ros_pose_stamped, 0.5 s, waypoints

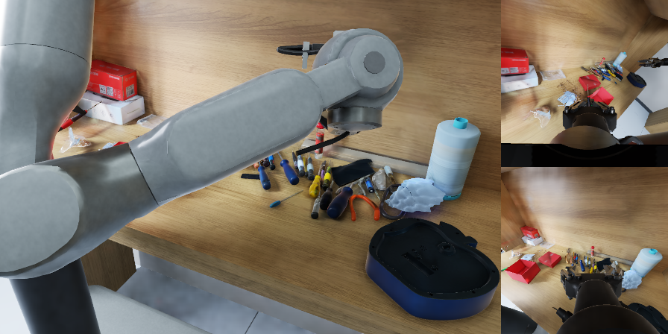R 292 -436 209, 74 34 -58, 41 -91 -2, 89. L 238 99 151, 46 -64 -61, -56 -74 36, 8. Camera -392 -636 541, 77 38 -51, 44 -90 0
right_pose: {position: {x: 0.2924, y: -0.4363, z: 0.2095}, orientation: {x: -0.869, y: -0.184, z: -0.447, w: 0.103}}
right_gripper: {position: 0.0894}
left_pose: {position: {x: 0.2384, y: 0.0992, z: 0.1513}, orientation: {x: 0.872, y: -0.214, z: 0.333, w: 0.287}}
left_gripper: {position: 0.0077}

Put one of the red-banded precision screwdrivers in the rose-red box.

left_pose: {position: {x: 0.2599, y: 0.0483, z: 0.1356}, orientation: {x: 0.874, y: -0.209, z: 0.333, w: 0.287}}
left_gripper: {position: 0.0000}
